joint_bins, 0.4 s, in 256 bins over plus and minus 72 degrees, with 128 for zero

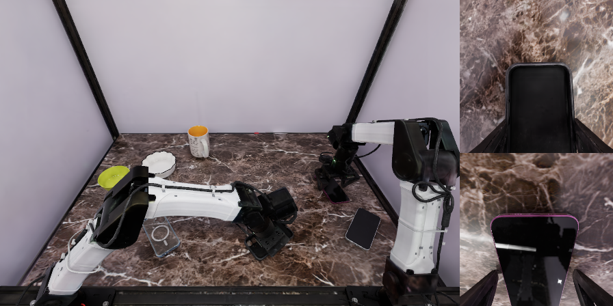R joints 6 119 86 -58 0 -7, 384 -385 15, -2 0 -100, 16 -99 -1, 94. L joints -74 135 110 -43 -7 -17, 170 -119 27, 21 -33 -92, -82 -57 1, 75. Camera -175 -1 654, 76 0 -65, 0 -100 0

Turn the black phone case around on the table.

128 128 128 128 128 128 255 128 131 126 132 127 126 174
